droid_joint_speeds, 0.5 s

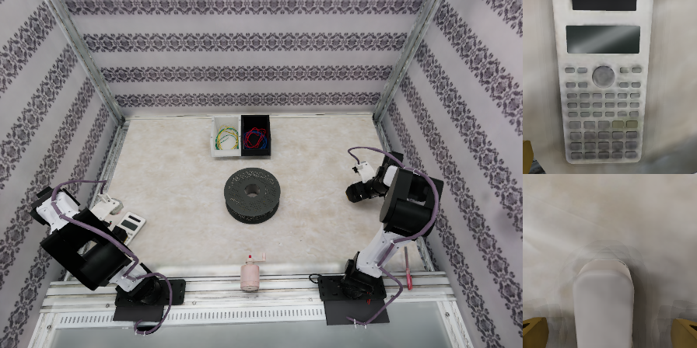R joints -25 100 53 -26 -18 -42, 334 -402 21, 37 15 -92, 35 -94 -1, 67. L joints 52 79 51 -62 12 76, 162 444 83, 15 -13 -98, -44 -90 5, 92. Camera -193 -11 916, 57 -3 -82, -3 -100 1

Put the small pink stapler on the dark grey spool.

[0.00, 0.00, 0.00, 0.00, 0.00, 0.00, 0.27, 0.00, 0.00, 0.00, 0.00, 0.00, 0.00, 0.00]
